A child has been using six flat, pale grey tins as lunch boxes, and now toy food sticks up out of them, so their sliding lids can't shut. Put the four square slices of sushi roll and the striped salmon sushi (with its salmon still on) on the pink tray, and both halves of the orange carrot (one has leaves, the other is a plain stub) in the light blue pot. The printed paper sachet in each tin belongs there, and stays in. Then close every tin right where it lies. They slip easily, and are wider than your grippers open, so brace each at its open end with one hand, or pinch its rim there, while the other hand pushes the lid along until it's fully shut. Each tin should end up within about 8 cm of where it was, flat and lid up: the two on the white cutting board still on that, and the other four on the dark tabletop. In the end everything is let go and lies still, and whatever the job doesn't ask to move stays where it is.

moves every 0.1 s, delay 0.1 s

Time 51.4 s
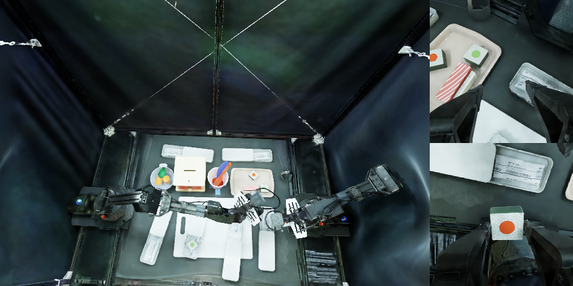C565 R582777290486599499486499599038 L554785310567564538552496415051

R486500520500503501490 L462480499498502502500
R485502522 L460482503498501503500
R484504524500503500490 L460484504498501504500
R484506525500504500490 L460485508498501504500
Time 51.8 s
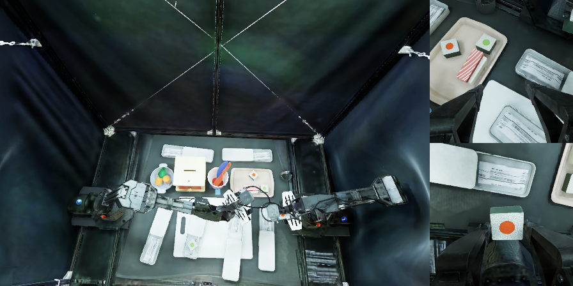C565 R578778298485599499489499599038 L542778310566566535550496414051

R484508527500503500490 L460486510498501505500
R484507528 L460488513498500505500
R484509531499503500490 L460490518498499506500
R484510533499503501490 L460491522498499507500
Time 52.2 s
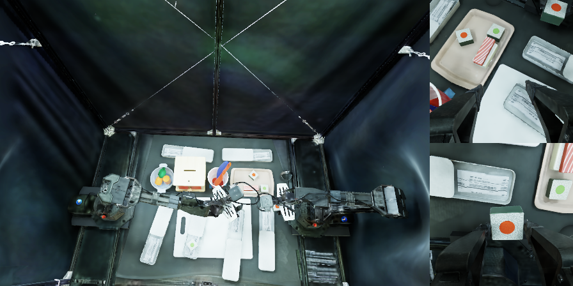C565 R574781306486599500491499600038 L531772312564569533548497412051

R484510535500504501490 L460493523497499507500
R486510537500504501490 L464497525497498507500
R487511538500503501490 L468500526496498508500
R489512540500503501490 L471501526496499508500
